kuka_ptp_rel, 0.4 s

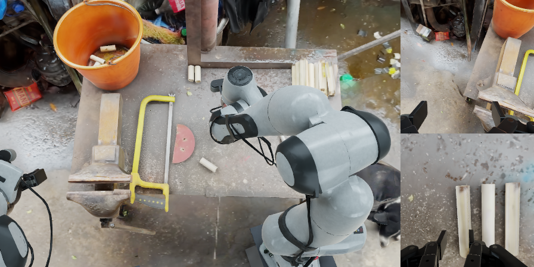R joints -16 9 20 -148 -6 156 16, 444 -261 55, 0 0 -100, -11 -99 0, 35. L joints 3 -64 7 -160 2 123 6, 344 355 397, 47 -2 -88, 1 -100 3, 90. Camera 3 -8 1372, 31 -10 -95, -30 -95 0

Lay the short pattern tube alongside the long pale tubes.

R: PTP_REL {A1 4.17, A2 -4.26, A3 3.49, A4 -5.30, A5 3.57, A6 1.59, A7 21.04}
R: GRIP(75.2)
